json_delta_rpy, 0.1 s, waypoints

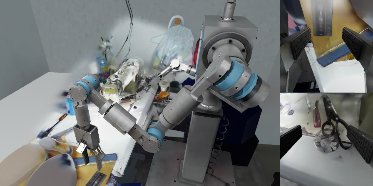R 472 -210 45, 71 31 -64, 26 -95 -17, 82. L 458 456 91, 0 -1 -100, 98 -18 0, 58. Camera 123 890 754, 24 -82 -52, -96 -28 -1

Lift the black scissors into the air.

{"right": {"position": {"x": 0.2, "y": -3.0, "z": -1.8}, "rotation": {"roll": 0.0, "pitch": -0.1, "yaw": 0.1}, "grip": 0.89}, "left": {"position": {"x": -2.4, "y": 4.1, "z": -2.0}, "rotation": {"roll": 0.4, "pitch": -0.2, "yaw": 0.1}}}
